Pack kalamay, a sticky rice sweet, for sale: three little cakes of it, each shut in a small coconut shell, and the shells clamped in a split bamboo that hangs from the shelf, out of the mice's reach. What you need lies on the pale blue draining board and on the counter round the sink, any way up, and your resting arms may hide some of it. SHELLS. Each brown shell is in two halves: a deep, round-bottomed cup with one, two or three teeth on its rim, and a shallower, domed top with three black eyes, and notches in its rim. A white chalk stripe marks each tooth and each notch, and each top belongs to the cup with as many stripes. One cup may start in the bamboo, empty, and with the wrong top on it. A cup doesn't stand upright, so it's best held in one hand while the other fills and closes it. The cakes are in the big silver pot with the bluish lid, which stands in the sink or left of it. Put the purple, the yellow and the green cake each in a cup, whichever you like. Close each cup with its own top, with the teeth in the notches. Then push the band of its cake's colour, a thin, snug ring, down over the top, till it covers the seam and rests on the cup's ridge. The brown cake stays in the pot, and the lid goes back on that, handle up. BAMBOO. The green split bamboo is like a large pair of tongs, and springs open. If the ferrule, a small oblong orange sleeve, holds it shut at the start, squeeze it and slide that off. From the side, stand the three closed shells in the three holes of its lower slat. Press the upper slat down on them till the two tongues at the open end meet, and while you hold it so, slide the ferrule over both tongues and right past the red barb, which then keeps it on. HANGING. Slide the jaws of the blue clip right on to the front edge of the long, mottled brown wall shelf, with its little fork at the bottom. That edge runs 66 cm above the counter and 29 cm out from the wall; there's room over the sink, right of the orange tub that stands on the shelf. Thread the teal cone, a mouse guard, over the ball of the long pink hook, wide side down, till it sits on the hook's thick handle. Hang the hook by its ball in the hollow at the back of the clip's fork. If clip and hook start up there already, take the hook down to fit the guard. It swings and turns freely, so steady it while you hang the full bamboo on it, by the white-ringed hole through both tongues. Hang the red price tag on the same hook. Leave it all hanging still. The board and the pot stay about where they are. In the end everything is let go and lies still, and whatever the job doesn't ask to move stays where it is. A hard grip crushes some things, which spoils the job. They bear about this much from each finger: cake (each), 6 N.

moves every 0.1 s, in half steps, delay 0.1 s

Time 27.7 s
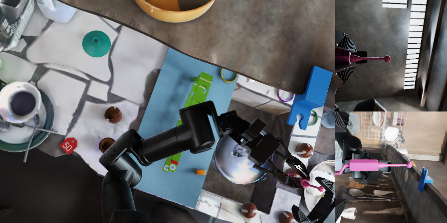C579 R617701228429469563567495574094e619739116 L612688231570472434432505427022e496739239

hold
hold
R495496503501502498460
R490494508501502498460
R487492509499502498460e524484486
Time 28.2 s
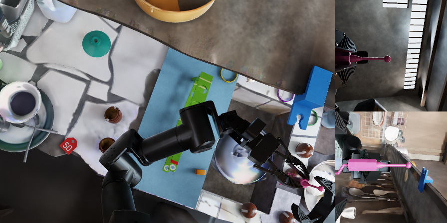C579 R616700228429469563568494573074e620739116 L612688231570473434432505427022e497739239

R490494508498500499468e532480481
R488500505498498499484
R490500506500500500492
R490498506
R492498506e520490493
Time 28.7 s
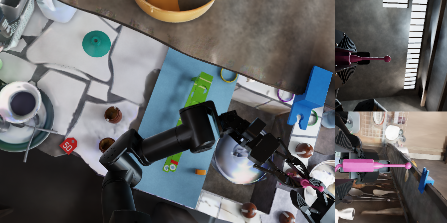C579 R614699230429470564568494573043e623737114 L612688231570473434432505427022e497739239

R494498507e523488491
R493504504
R497504503
R497502505
R495500505
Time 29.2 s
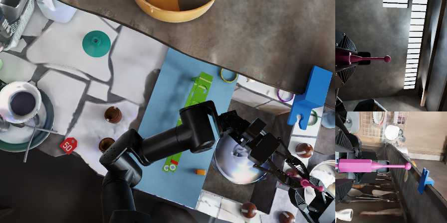C579 R612698232429469564568494573043e626736114 L612688231570473434432505427022e497739239

R495500505
R495500505e513494497
R495500505e513494497
R493502504
R493500504
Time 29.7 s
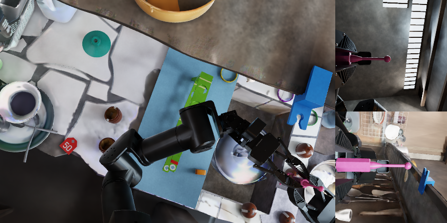C579 R611698233429469564568494573043e627736114 L612688231570473434432505427022e497738239

R495500505
R495500505
R497502503498500499460
R498502501498500499460
R500502500498500499468
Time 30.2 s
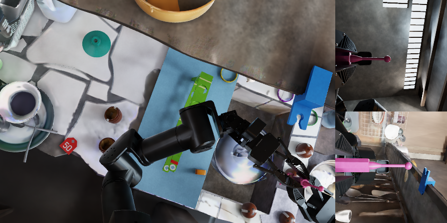C579 R610697234429470564568494573022e628736114 L612688231570473434432505427022e497738239

R500502500498500499479
R500502500500500500479
R500504500500500500479
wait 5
L500500500500500500531
L500500500501500498531
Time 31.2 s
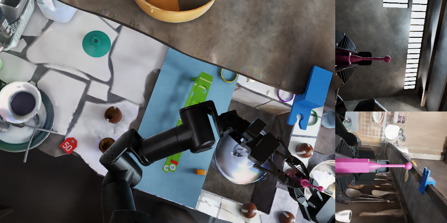C579 R610697234429470564568494573022e628736114 L612689231570473434432505427024e497738239

L500500500501500498527
L500500500500500500512
hold
hold
hold
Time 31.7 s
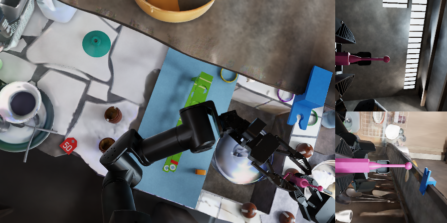C579 R610698234429470564568494573022e628736114 L612689231569472434432505427052e497739239

hold
L495502505
L492504508
L489504512
L491504512
L491504510
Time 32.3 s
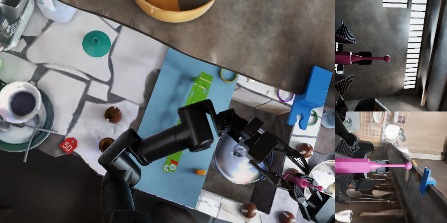C579 R610698234429470564568494573022e628736114 L610689233569473433432506427052e495738239

L491504510e483492508
L492504508e483492510
L494506507
L497504505
L494504507
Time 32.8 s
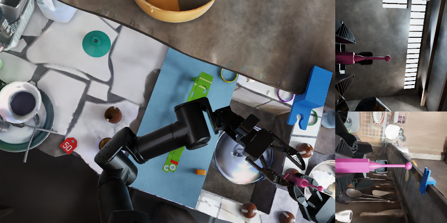C579 R610698234429470564568494573022e628736114 L608690234569472434432506427052e493737240

L495502505
L496502507
L494502507
L494502507
L494502507
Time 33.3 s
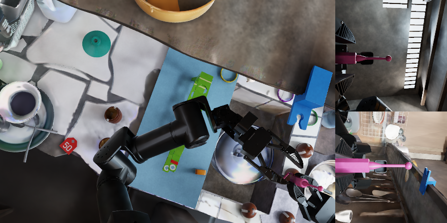C579 R610698234429470564568494573022e628736114 L607690236569473433432506427052e492737241

L494502507
L494502507
L494502507
L494504507
L497502505
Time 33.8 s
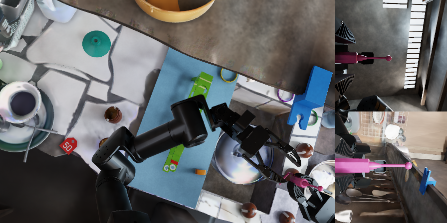C579 R610698234429470564568494573022e628736114 L606691237569473433432506427052e491737240

L499502504
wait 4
L500504516498492501500e493504494
L499518560494474507500e483512479
L492542618490452514500e467522460
L472570670486430521500e453528442
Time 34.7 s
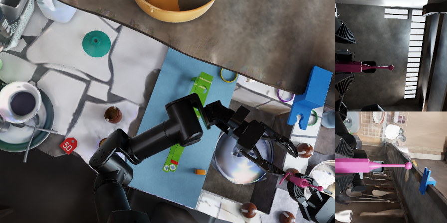C579 R610698234429470564568494573022e628736114 L606695249581474448446500416052e487739235

L439600703483416527500e441528427
L397624713483412533500e436524419
L361636701484414537500e438516420
L342626672487422536500e442508427
L352602623491440529500e454502440
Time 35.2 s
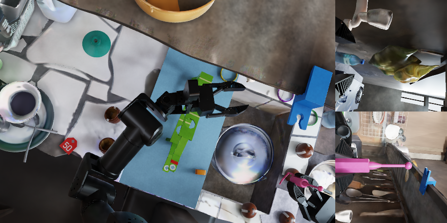C579 R610698234429470564568494573022e628736114 L579725301598500522522483404052e474744220

L399564569495464519500e470500463
L458526526498484508500e488500484
L493504504
hold
hold
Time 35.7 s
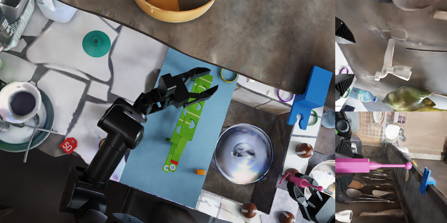C579 R610698234429470564568494573022e628736114 L567732310592508538538483409052e469744213

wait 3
L467520539498486506500e501500502
L375568633493450521500e507502506
L241630718482408537500e514504508
L305588646486436523500e511502507
L251606615479428524500e511502507
